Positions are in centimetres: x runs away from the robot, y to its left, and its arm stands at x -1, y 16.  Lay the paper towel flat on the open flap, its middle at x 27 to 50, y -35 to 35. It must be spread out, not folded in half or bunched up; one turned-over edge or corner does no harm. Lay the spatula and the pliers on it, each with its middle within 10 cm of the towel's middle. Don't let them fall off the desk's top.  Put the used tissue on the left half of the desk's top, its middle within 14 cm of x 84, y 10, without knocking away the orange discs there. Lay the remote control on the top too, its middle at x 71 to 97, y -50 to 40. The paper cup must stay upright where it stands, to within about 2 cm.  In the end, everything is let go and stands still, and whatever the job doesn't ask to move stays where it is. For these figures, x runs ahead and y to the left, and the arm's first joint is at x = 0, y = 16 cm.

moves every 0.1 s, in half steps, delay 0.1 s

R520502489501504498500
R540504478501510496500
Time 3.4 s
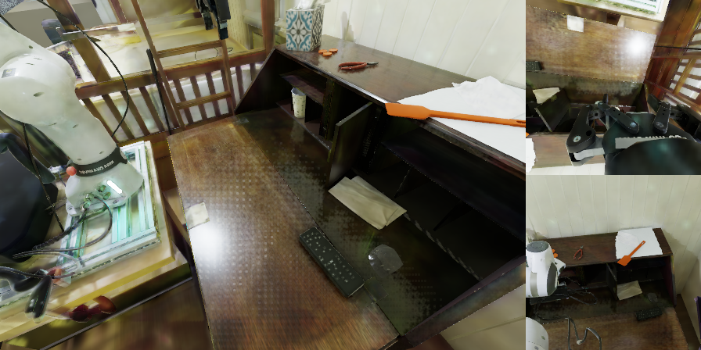C545 R466536422497599511447489584088e360458363

R584510454503520490494
R623514434504528487494
R654518415503534484491
R670520410501536484495
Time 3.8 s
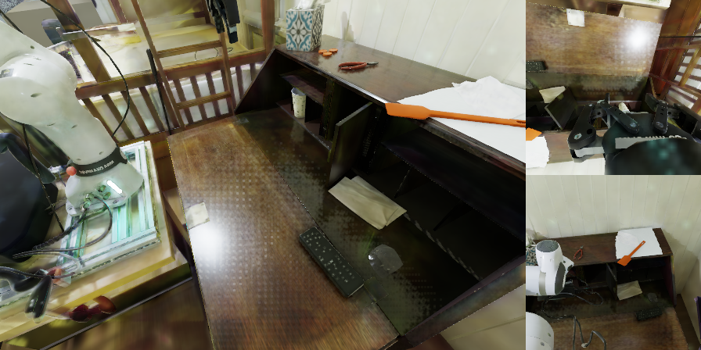C545 R476537416503599513454489588081e363458364

R676520409499536483492
R680518411499536483500
R679518412497538482492
R682516411497540482495
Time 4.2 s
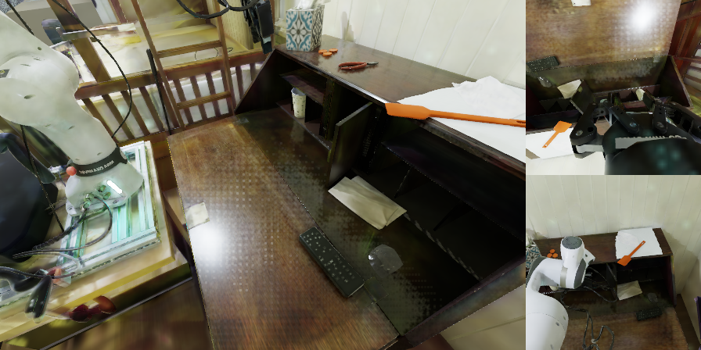C545 R500541402514598514470491595072e374457368

R682516411497540482492
R682516411495538482500
R684516412495538482492
R684518412495538482500
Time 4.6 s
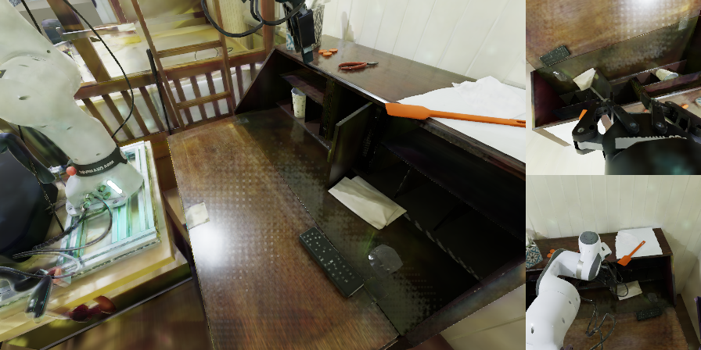C545 R527544386527596508490494599062e392459372

R686518412495540482492
R688518411495540482500
R690516411495538482491
R692516412495538482500
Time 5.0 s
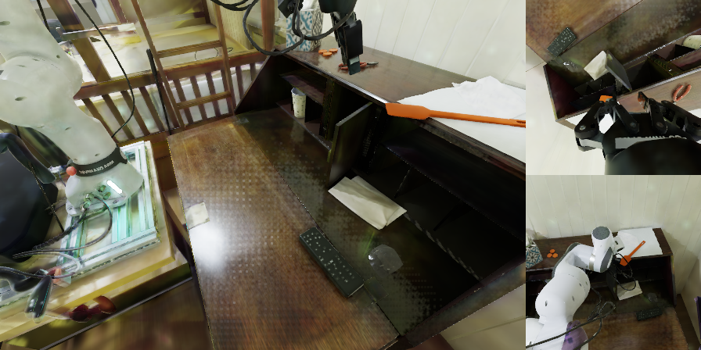C545 R551547372536593499508498600053e410466375

R692516412495538482492
R694518413495538482500
R684516418495536482493
R674514425494532484500
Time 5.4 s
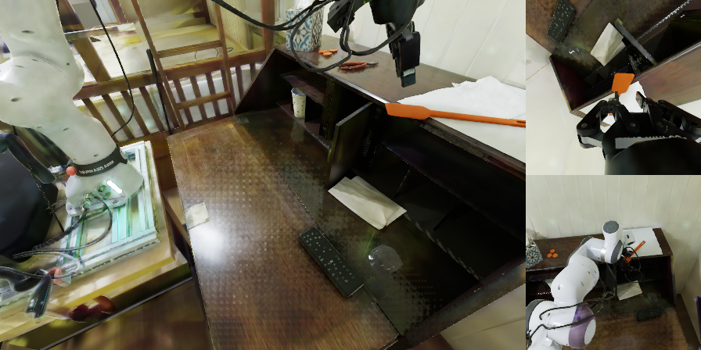C545 R572550360541591490524500597044e426476377

R644512442496526486500
R617508457496520491500
R578500477498514493500
R549494489499508496500
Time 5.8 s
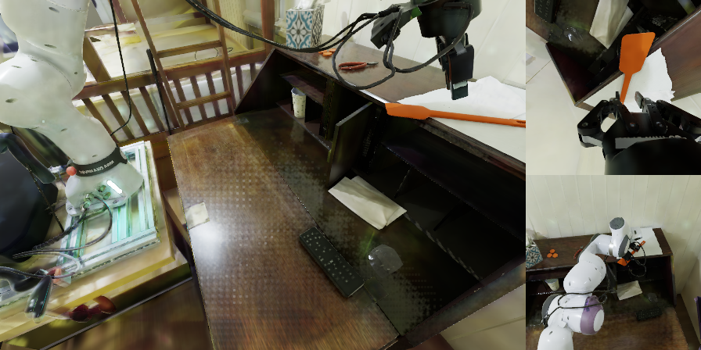C545 R590553351545587482536501593041e441492376

R528490498
R515488500
R509488498
R505492497
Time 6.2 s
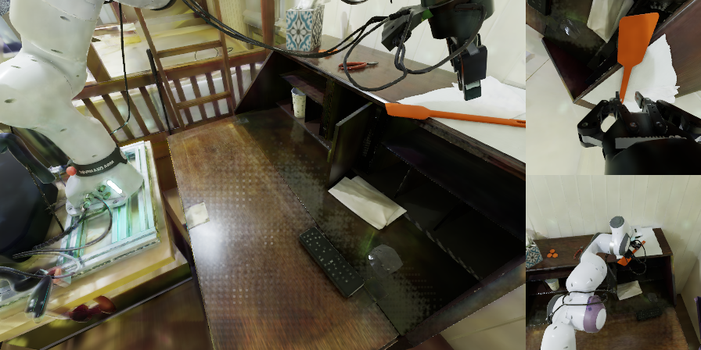C545 R594552350546586480537501593041e444498376

R505494497
R505498497
hold
hold
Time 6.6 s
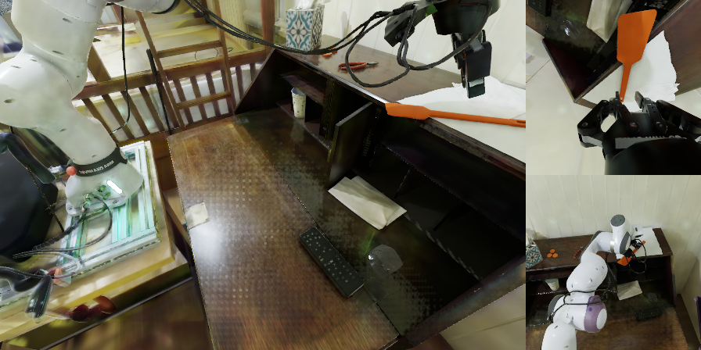C545 R595552350546587480538501592041e445499375

hold
hold
hold
hold
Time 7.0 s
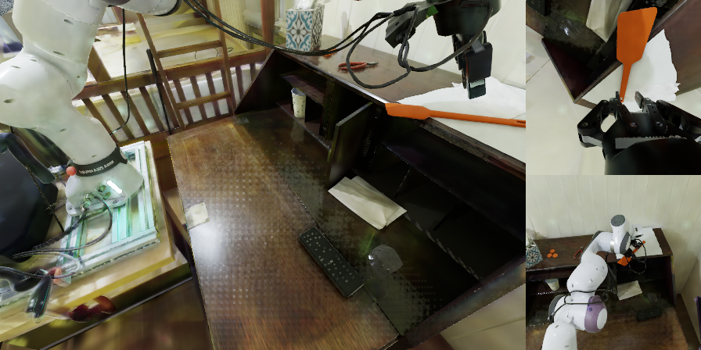C545 R595552350546587480539500592041e446500375

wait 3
R504520499502502501500
R511542497502504501500
R514556496
R518562495500504500500
R518554497
R519542499
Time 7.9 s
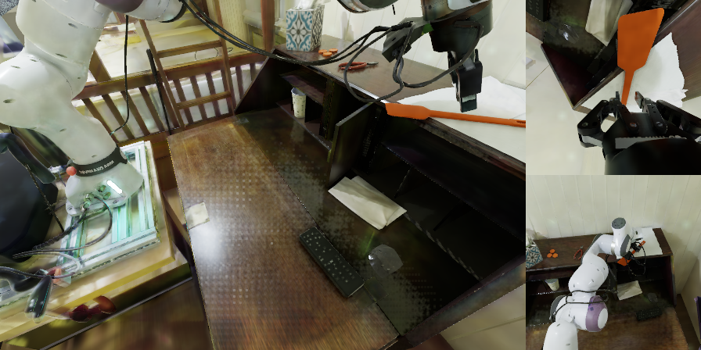C545 R595560349543588480541501591041e447503375

R517528499500500494500
R516518501498500493500
R515516500498500493500
R515516500500500494500
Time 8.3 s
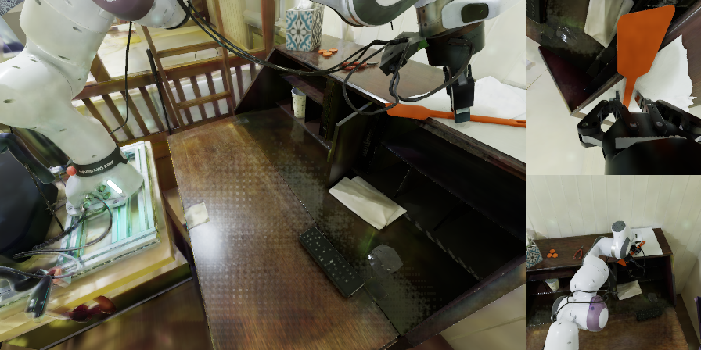C545 R596565349543588480541501591041e448505375

R513512499500500494500
R513506499500498494500
R513506499500498494500
R513506499500498494500
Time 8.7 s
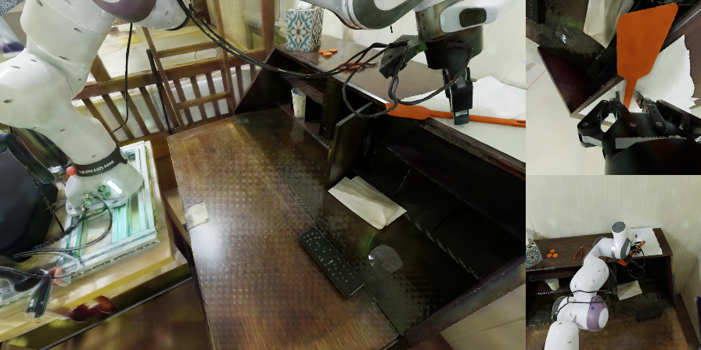C545 R596566349543588480542501591041e448506375

R511506499500498494500
R511506499500498494500
R508506500
R504506501
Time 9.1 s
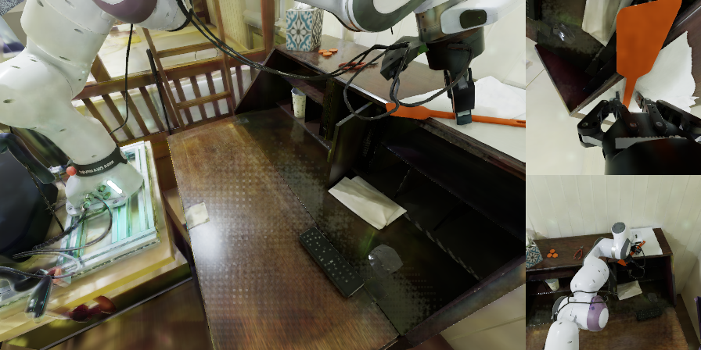C545 R597566349545587479541500591041e449506375

R499506502
R497506503
R495506503
R495506503
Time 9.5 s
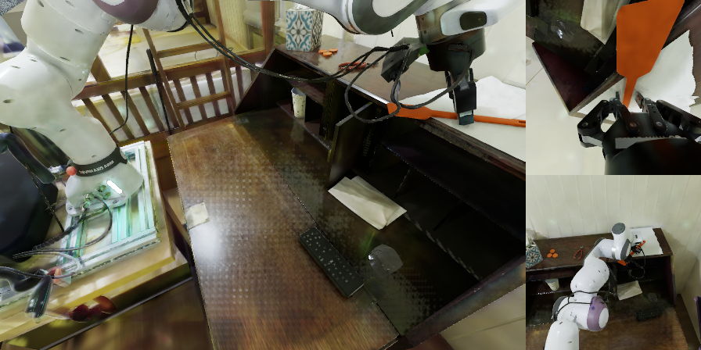C545 R598566349546586479541500591041e449506375

R495504503
R495504503
R495504503
R495504503
R495500503
R495496503
R495496503499500502460
R495496503499500502460
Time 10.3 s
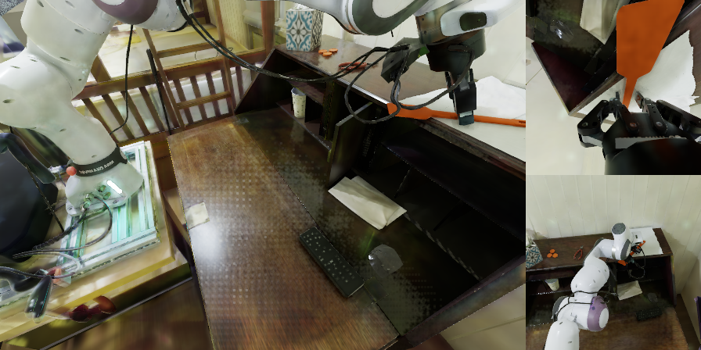C545 R598566349546586480541499591038e449506375

R495496503499500504462
R493498502499500504473
R494498500499500504481
R494498500499500504482
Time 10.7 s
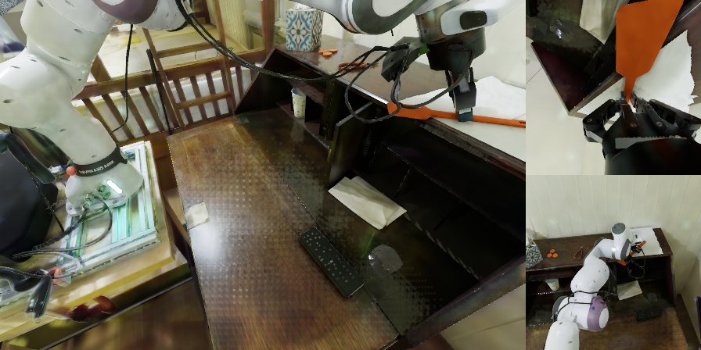C545 R598566349546586480541499591018e449506375

R494498500499500504482
R494498500
R494498500
R496498499
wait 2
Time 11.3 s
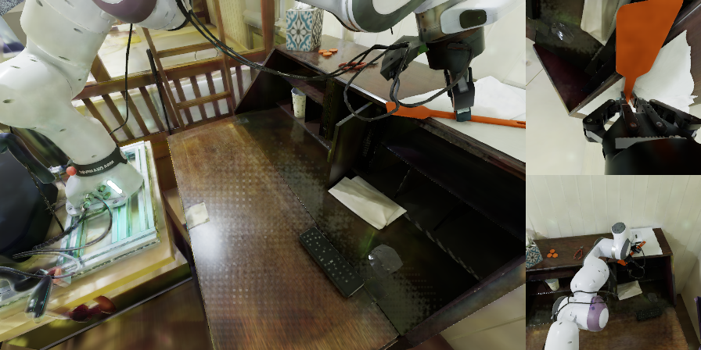C545 R597566350545587480541500591018e449506375

hold
hold
hold
R494472498
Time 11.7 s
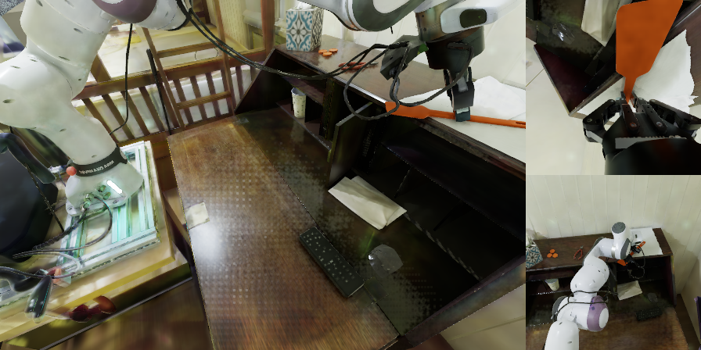C545 R597566350545587480541500591018e448505375

R486446498
R444418492
R409396484497502497490
R360412472499504496490
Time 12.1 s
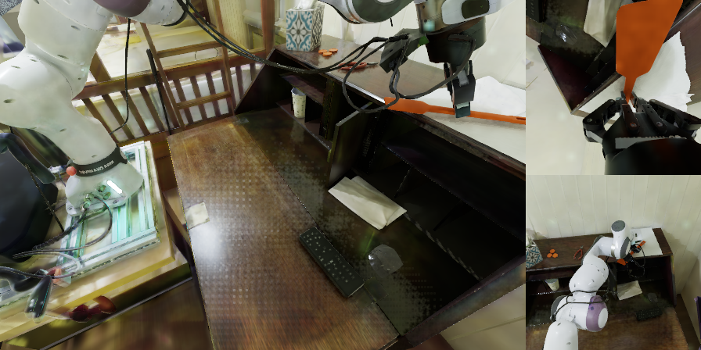C545 R594561349543588480541501591018e446501376

R328438467500506494490
R304472466502506494490
R277514465504508499490
R261558468507510504490
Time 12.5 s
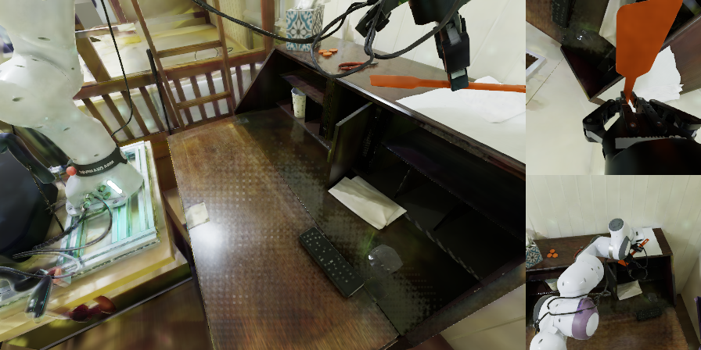C545 R576544343547585475543503590018e428479377

R256584473509510505490
R269604485510510501490
R294594499510508495490
R333598516510508488490
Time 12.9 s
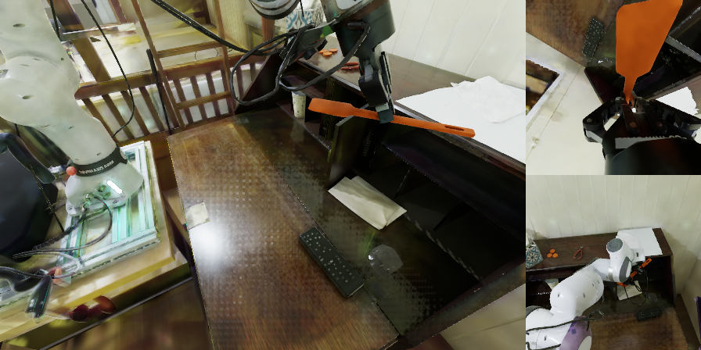C545 R547557336539588472547507588018e411466374

R364604525510508486490
R398622535511508484490
R427634537508508486490
R449642539508508486490
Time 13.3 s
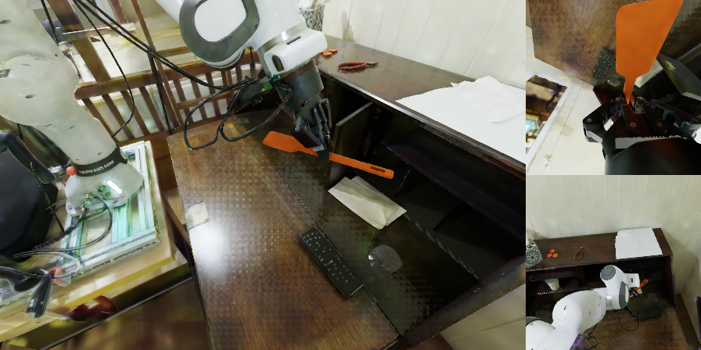C545 R523579337537588471551506586018e404463371

R465650536508508486490
R476650533506508487490
R481650528506508487490
R495628524503506488490
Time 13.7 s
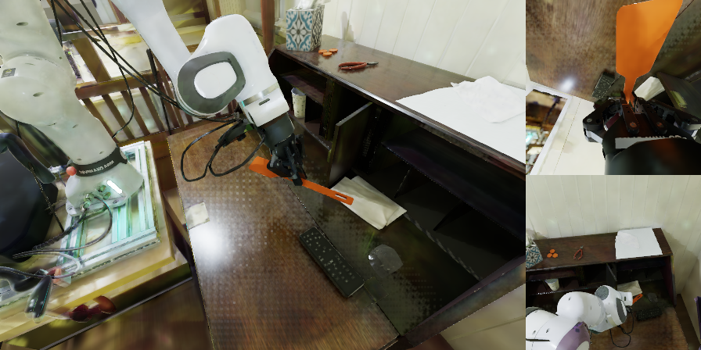C545 R514600340537588472554504584018e412467377

R505610520503504488490
R515586513503502488490
R522566509504502487490
R530548505504502487490
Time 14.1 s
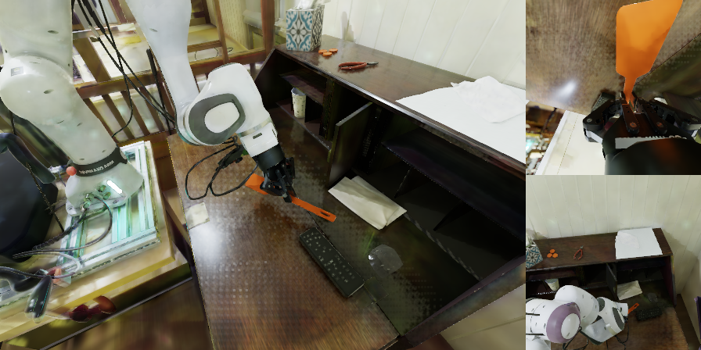C545 R509620343536589471555505583018e427479390

R532540505504502487490
R533530508504502487490
R534524512506502487490
R533520516506502487490
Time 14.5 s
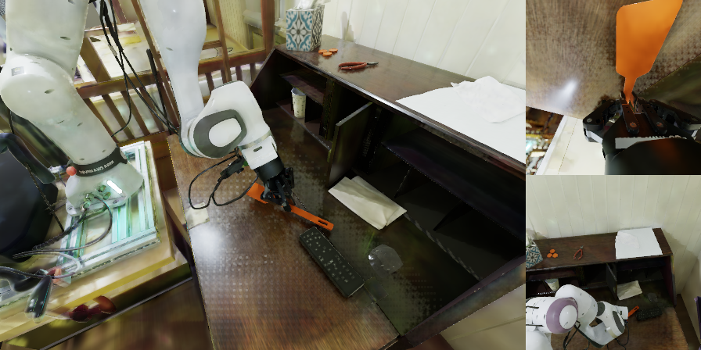C545 R509626342536588469555506583018e432486395

R533516516508502488490
R531508515508502486490
R529502515508502486490
R529496515508502488490
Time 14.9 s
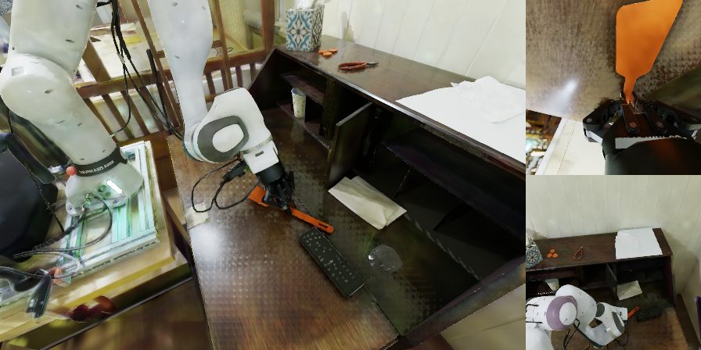C545 R509629342537588469555506583018e434490396

R529494515508502488490
R529490517508502488490
R527492516510502488490
R523494515507502490490
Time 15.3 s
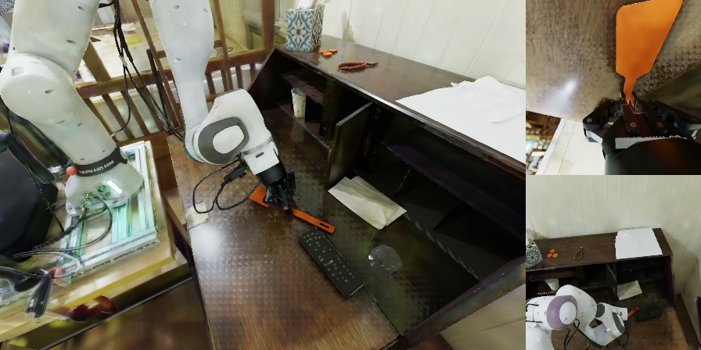C545 R511629342539587470556504583018e435491397

R514496510506502493490
R507500504
hold
hold
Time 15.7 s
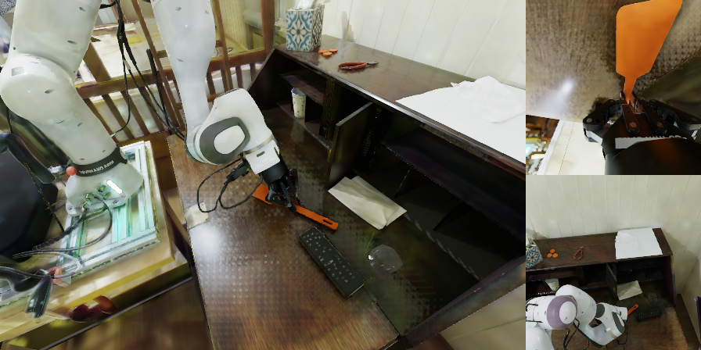C545 R513629344541587472556500583018e435491397

R501498498500500500518
R501498498500500500518
R500498500500498500518
R500498500500498500510
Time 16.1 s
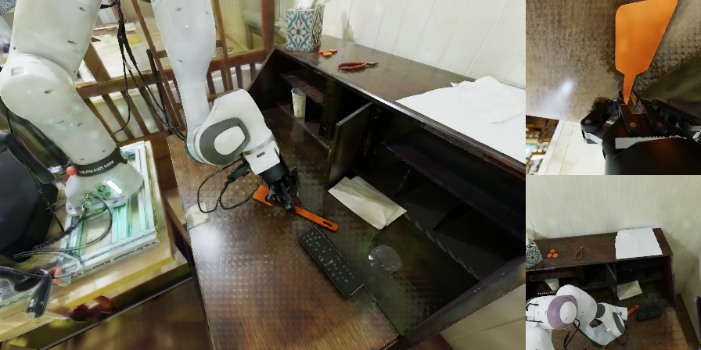C545 R513629344541587472557500582036e436491397

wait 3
R498472499
R498446499
R506396495498496499500
R510352488496492499500
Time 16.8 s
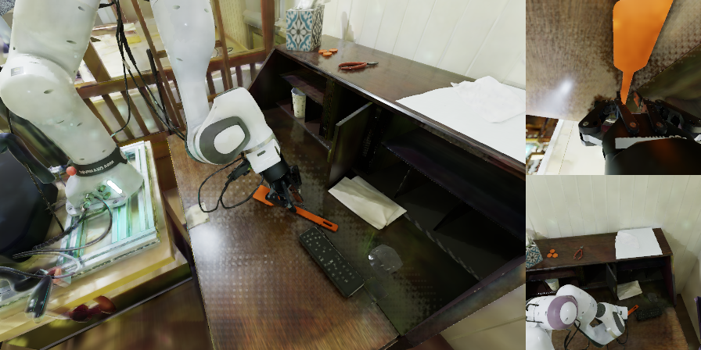C545 R515625343543586472556498583036e433487394

R513324483494488498500
R512314481494484498500
R512316481496480499500
R509322482496478499500
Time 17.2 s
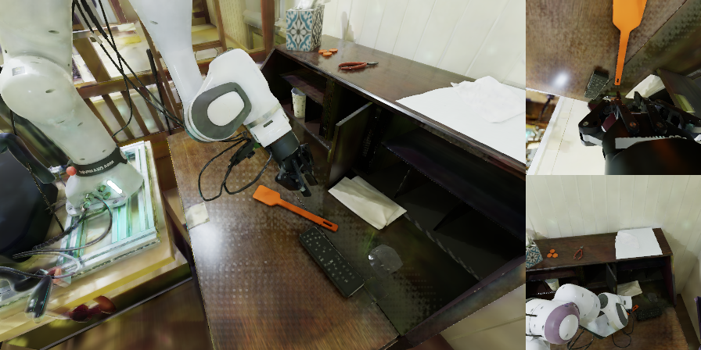C545 R522602340549583472551499586036e423475387

R516326482496476499500
R526324481495476496500
R548332485495476494500
R567344492493474494500
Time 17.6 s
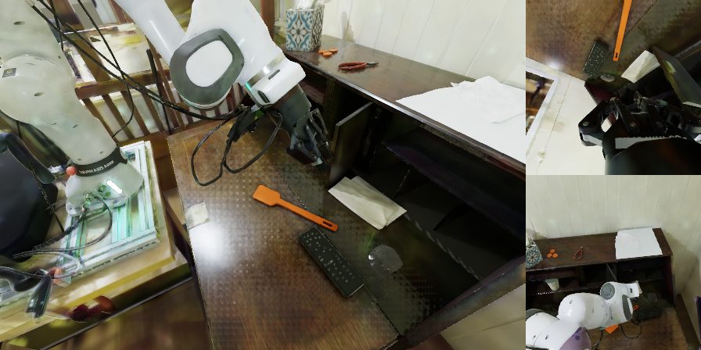C545 R530572335557579476541498591036e406464372

R596380507493472496500
R617410519493472496500
R644450529492472498500
R663482533492474498500
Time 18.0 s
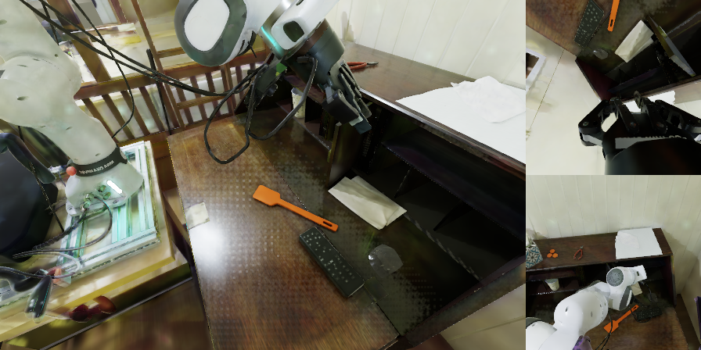C545 R546552336565574483528498596036e405463370

R678510533492476498500
R688524534495476496500
R692530533497476497500
R696526534497478495500
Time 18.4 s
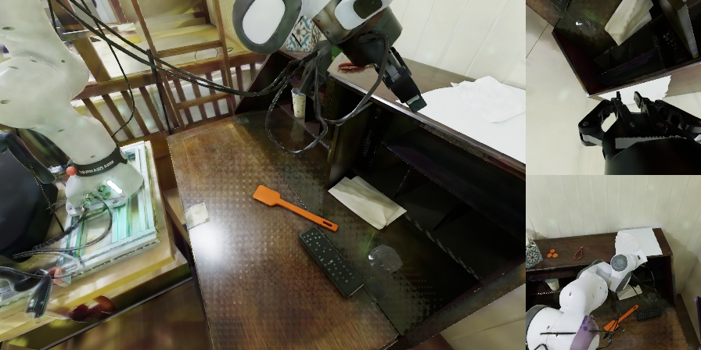C545 R570551342570571488517500599036e420472370

R698520535498478493500
R701516539498476491500
R690514541500476492500
R679514537500478492500
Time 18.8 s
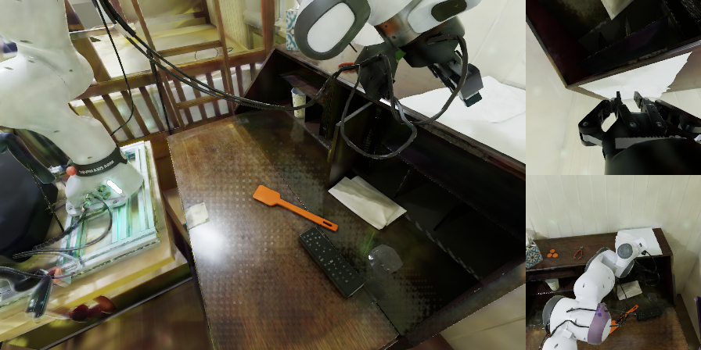C545 R595552346574567495507500600036e437488367

R649512531500482494500
R627506528498484493500
R591494524498488493500
R558496521497490495500
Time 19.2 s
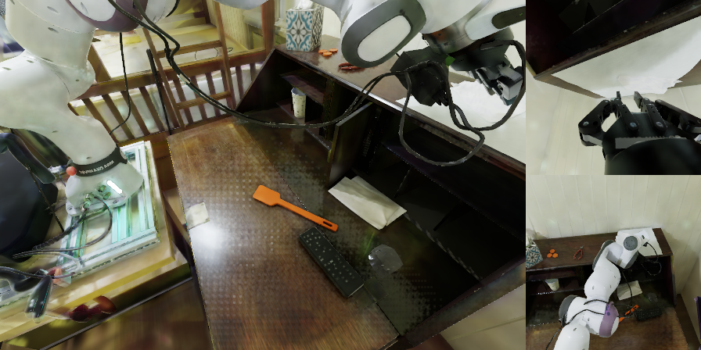C545 R612554348576565500502499600036e448505365

R534502520496492499500
R519506520498492501500
R510506522497492503500
R507508521496494505500
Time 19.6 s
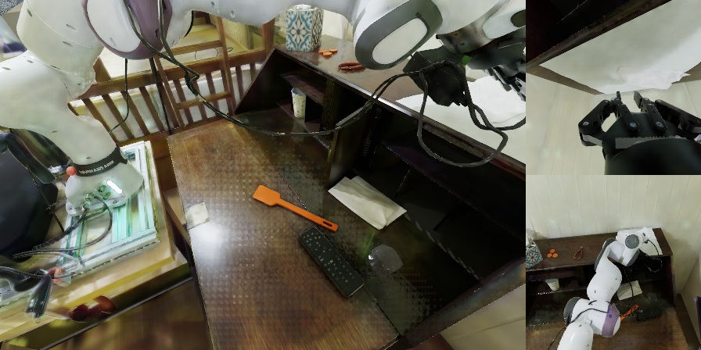C545 R616553348577563500501499600036e451513365

R505506518497494503500
R502504513
R502502509
R499502504
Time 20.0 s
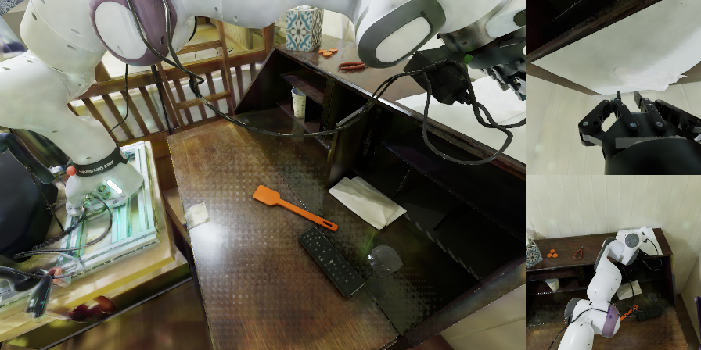C545 R616554351577564502498499600036e452515365

hold
hold
hold
hold
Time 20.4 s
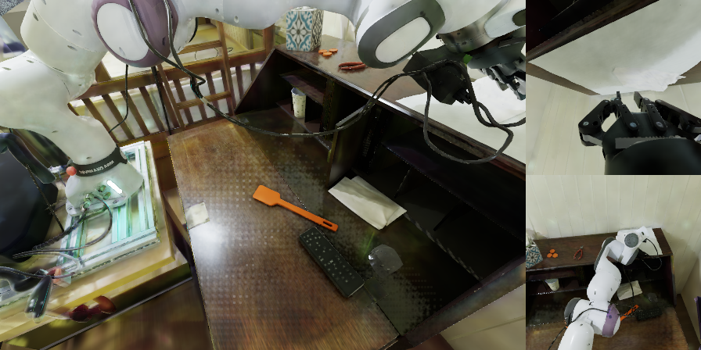C545 R617554351577564502497500600036e452515365

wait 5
R499516498
R499534498
R501546498
R503550497
R505542497
R505530497
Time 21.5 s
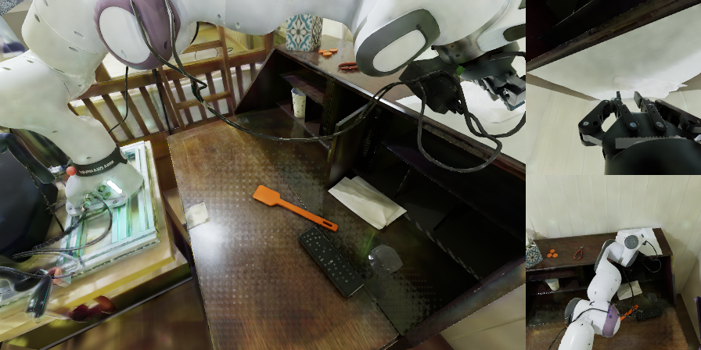C545 R616561351575566502497500600036e452517365

R507522498500502494500
R506516500500502494500
R506510500
R506506502
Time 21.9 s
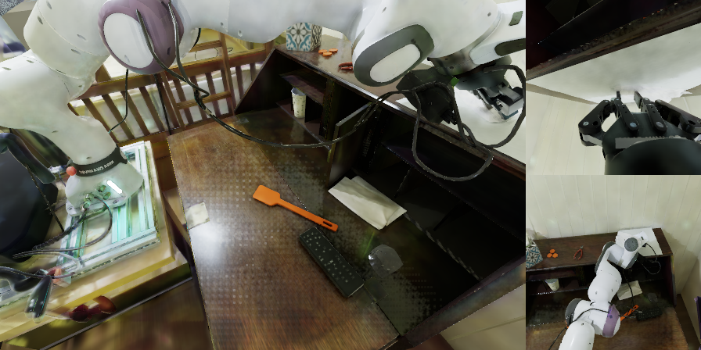C545 R616564350575566502498500600036e452518365

R506502502
R506500502
R506500502
R506500502
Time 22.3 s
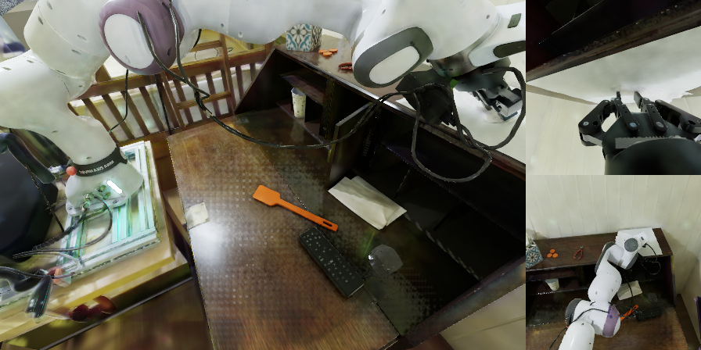C545 R616564350575566501498500600036e453518365

R505502504
R503502505
R503500505
hold
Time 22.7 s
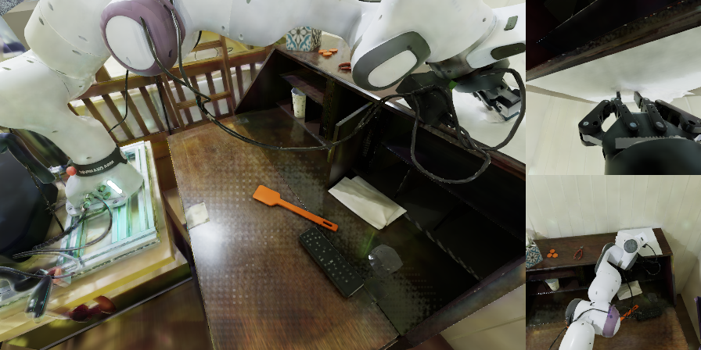C545 R616564350577564501499500600036e453519365

hold
hold
hold
hold
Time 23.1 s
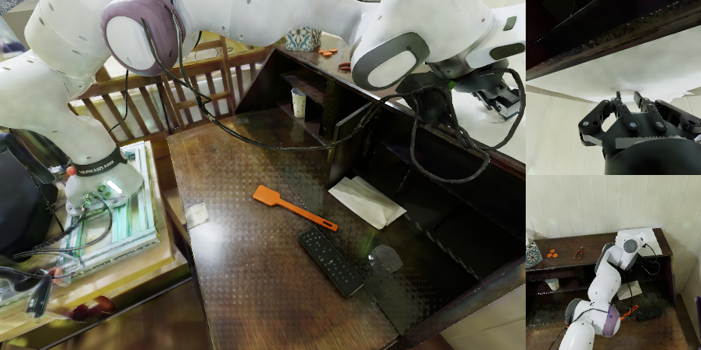C545 R616564351577564501499500600036e453519365

hold
R500500500500500500463
R500500500500500500463
R500500500500500500467
R501500498500500500477
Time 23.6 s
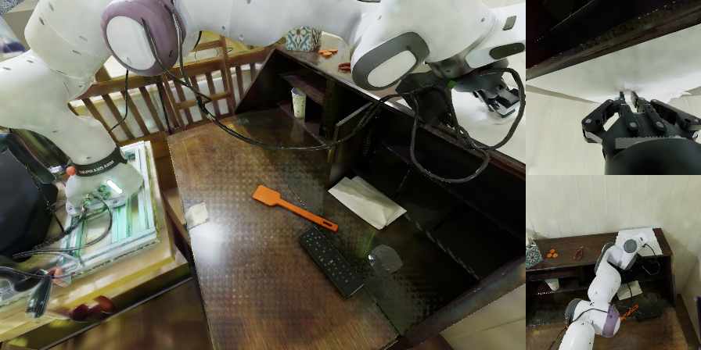C545 R617564351577564501498500600012e453519365

R499502498499500502488
R496510499501500504490
R496508499501500502490
R496508499501500502491
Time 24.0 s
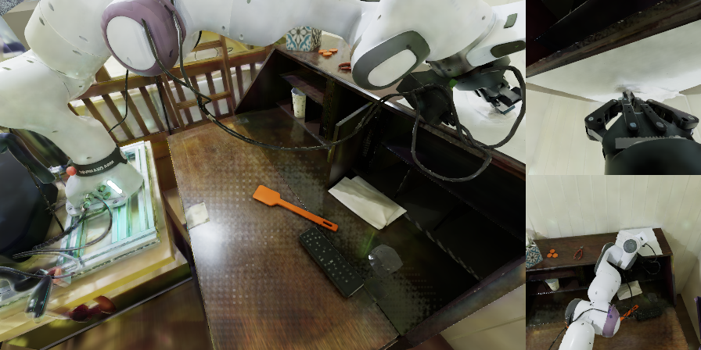C545 R617563351577563501499500600009e453519365

R496508499
R496508499
R496508499
R496508499
R496508499
R496508499
R496506499
R496506499
R498506499
R498506499
R498506499
R498506499
R498506499
R498506499
R498506499
R498506499
R498506499
R498506499
R489476501
R481448501499498504490
R456402514499498510491
R435358525499500516491
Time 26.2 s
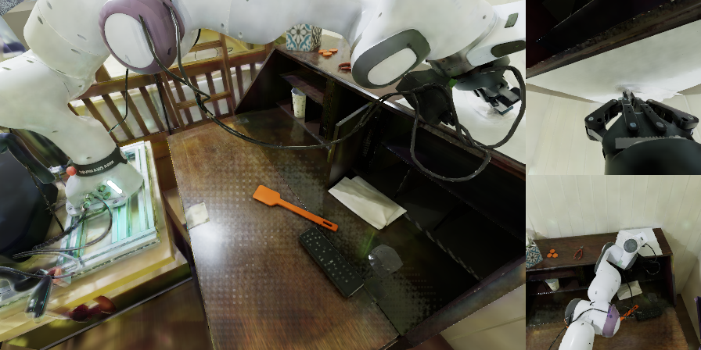C545 R616563351576565502498500600009e452516365

R411326547499500525491
R393314567499502533491
R389334597499504533491
R391362616495504530491
